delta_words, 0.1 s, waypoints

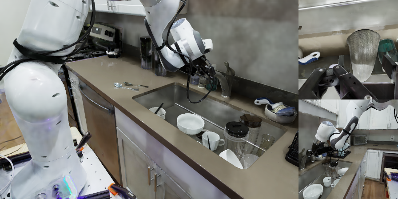R 295 357 923, 54 78 31, -49 -1 87, 65. Camera 526, -1 47 88, 100 2 0

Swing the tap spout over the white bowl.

R left 4 down 7 away 65 cw 9 tipright 2 open 1
